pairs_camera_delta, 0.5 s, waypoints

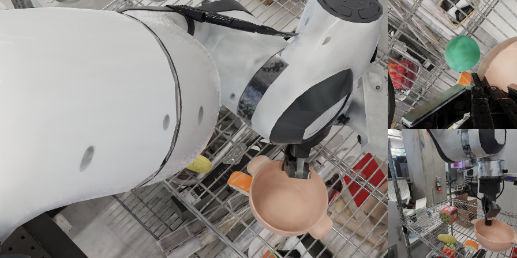R 152 55 771, -1 54 84, -11 84 -53, 4. Camera 837, 0 -46 -89

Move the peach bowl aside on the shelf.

position x=-18 y=+63 z=+10 rotation rx=-1.1 ry=-7.0 rz=-13.3 grip=-4
